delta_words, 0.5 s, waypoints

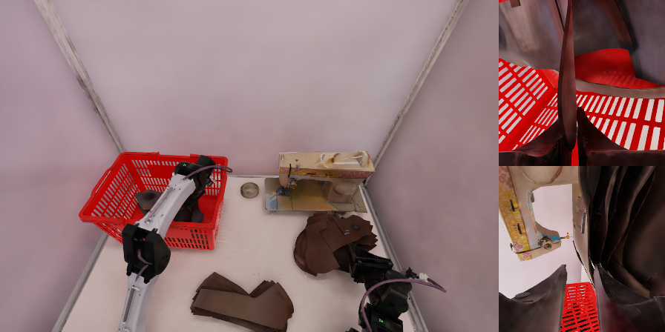R 333 724 338, 18 30 94, 3 95 -31, 25. L -265 731 521, -41 86 31, 71 51 -48, 2. Camera 878, 0 71 71, 100 0 0

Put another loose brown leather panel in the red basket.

R right 4 down 7 away 1 tipnear 1 cw 1 open 1 L left 4 up 1 near 1 ccw 1 tipleft 1 close 2
